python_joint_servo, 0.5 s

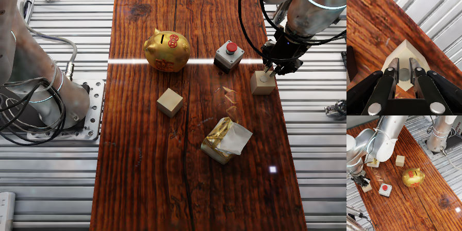R joints 9 -38 10 97 -6 47 -24, 665 102 79, 3 4 -100, 71 -70 0, 12. Camera 361 -312 725, -1 37 -93, 100 1 -1
arm.servo_j([0.157, -0.668, 0.170, 1.700, -0.113, 0.823, -0.414])
arm.gripper.move(0.012)

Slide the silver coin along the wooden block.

arm.servo_j([0.161, -0.678, 0.165, 1.700, -0.114, 0.833, -0.410])
